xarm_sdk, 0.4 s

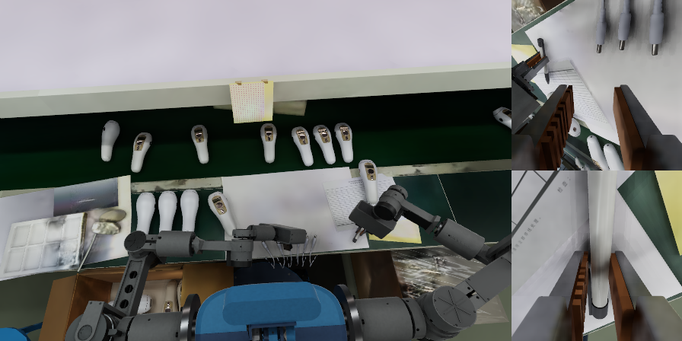R 293 -382 20, -13 12 -98, -63 -77 -1, 11. L 279 -137 108, 14 -67 -73, 38 72 -58, 21. Camera 22 14 1124, 46 -1 -89, -6 -100 -2
right.set_servo_cartesian([293.4, -382.5, 19.7, -179.4, 10.2, -39.1])
right.set_gripper_position(132)
left.set_servo_cartesian([279.1, -137.4, 108.2, -141.4, 20.7, 168.1])
left.set_gripper_position(266)

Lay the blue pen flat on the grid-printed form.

right.set_servo_cartesian([293.6, -382.4, 31.4, -179.4, 10.2, -39.1])
right.set_gripper_position(0)
left.set_servo_cartesian([279.3, -137.6, 108.1, -141.4, 20.7, 168.1])
left.set_gripper_position(245)
